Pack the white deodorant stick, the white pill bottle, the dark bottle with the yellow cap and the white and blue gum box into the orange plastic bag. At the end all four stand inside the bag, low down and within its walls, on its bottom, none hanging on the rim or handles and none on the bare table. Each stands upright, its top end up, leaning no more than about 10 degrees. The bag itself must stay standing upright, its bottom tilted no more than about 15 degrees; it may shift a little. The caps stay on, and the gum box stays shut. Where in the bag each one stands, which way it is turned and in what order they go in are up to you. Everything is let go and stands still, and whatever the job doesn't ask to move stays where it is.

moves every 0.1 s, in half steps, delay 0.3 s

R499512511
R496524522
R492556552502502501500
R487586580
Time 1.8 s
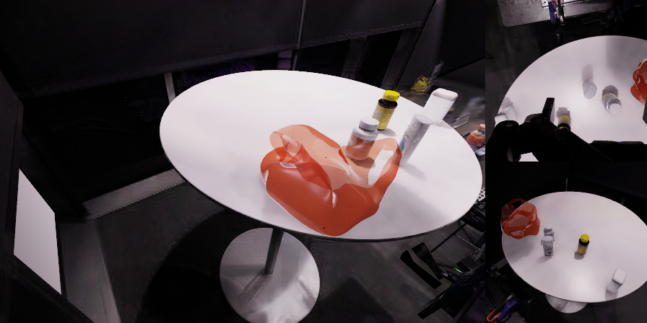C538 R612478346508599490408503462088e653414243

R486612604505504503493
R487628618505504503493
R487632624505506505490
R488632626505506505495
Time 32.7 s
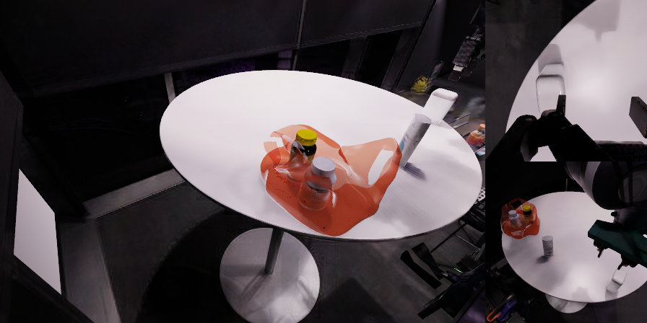C538 R646549406503600500419503442066e642425302

R498520538500496506500
R491518527500498506500
R490516524500498506500
R489516522500498506500
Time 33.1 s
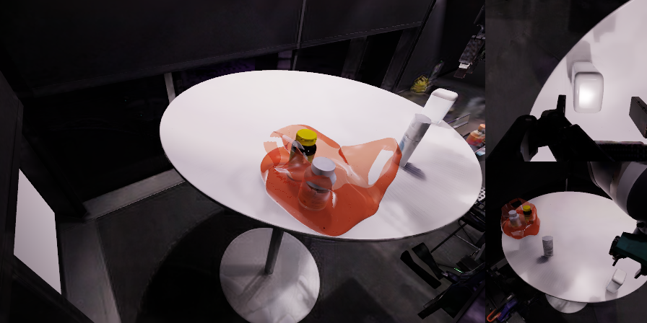C538 R654550414503600500421502438066e644429308

R489516522500498506500
R493516519
R496514514
R498508509
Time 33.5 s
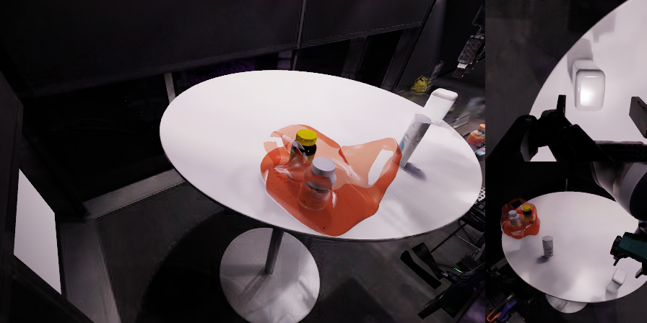C538 R653551415502600500421501438066e644430310

R499502504
hold
R499494498
R501494496
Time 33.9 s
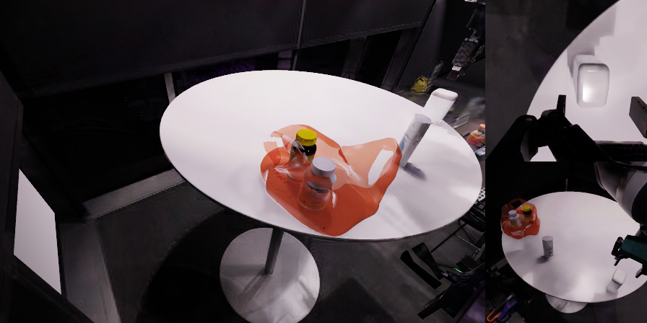C538 R653553417501600499422500438066e644432312

R501496496
R498496494
R498496494
R498496494
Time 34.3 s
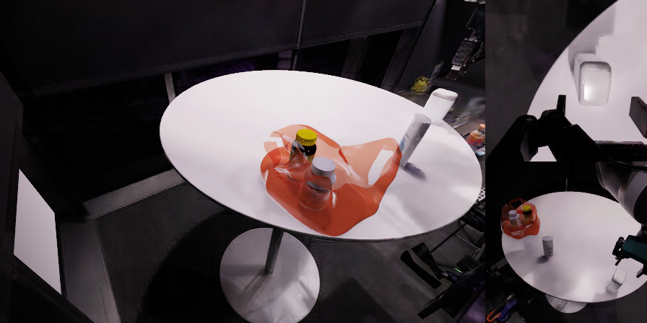C538 R653553418500600499422500438066e644432312

R500496494
R501496496
R501496496
R501498496
R501498496
R501500496
R501502496
R501502496
R501502496
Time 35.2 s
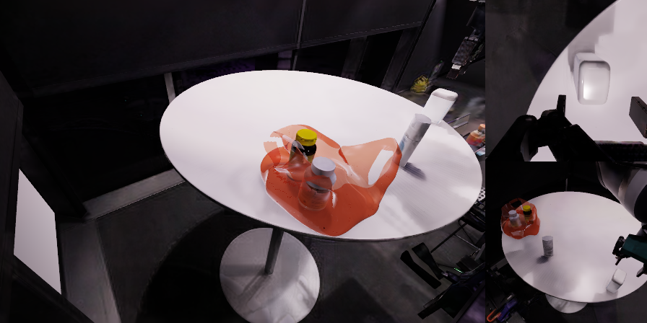C538 R653552418500600500422500438066e644432312

hold
hold
hold
hold
hold
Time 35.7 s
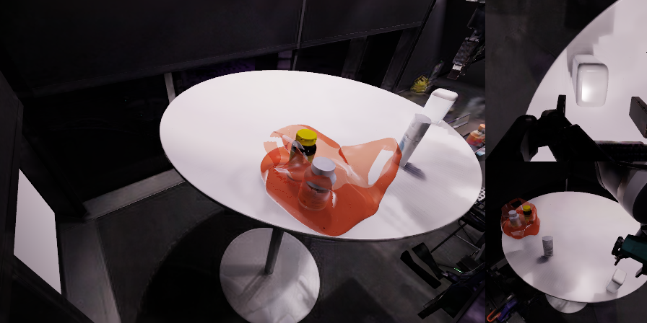C538 R653552417500600499422499438066e644432312

R501522502502502499500
R501544502502504499500
R501566502
R500584506
R499584511
R496578514
R496560516
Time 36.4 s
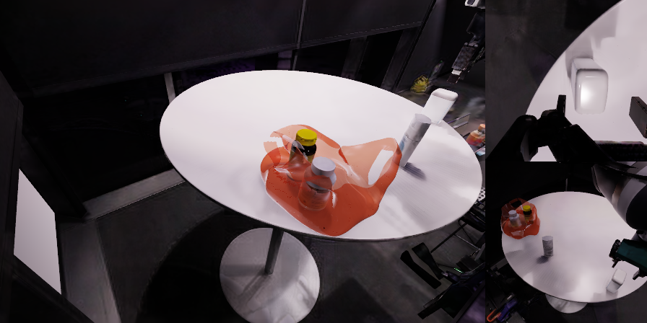C538 R653556415500600499422500438066e644432312

R495544518
R497528518502504501492
R497520518502504501492
R497516518502504501488
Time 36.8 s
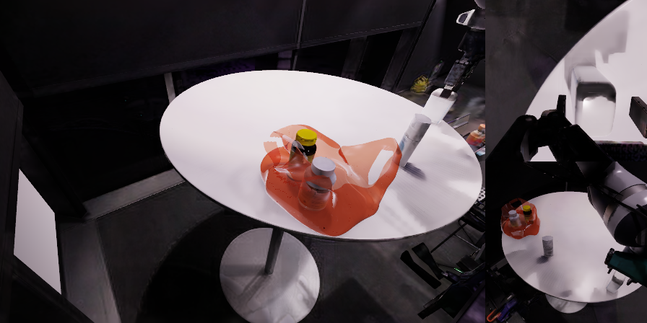C538 R653566415501600499422500438066e644436316

R497514518502504501494
R496514516
R496514516
R496514516
